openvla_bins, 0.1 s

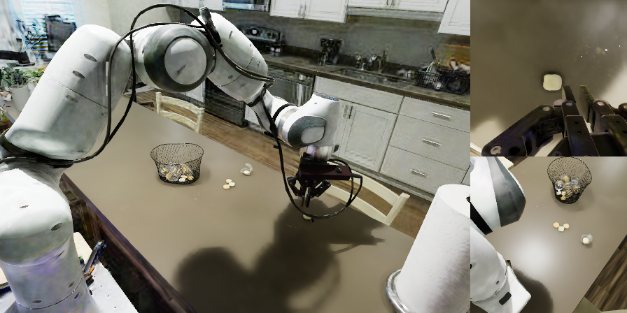R 220 145 934, -5 88 47, -100 -5 -2, 13. Camera 625, 5 -88 -47

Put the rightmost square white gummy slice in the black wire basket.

129 130 129 128 128 128 98
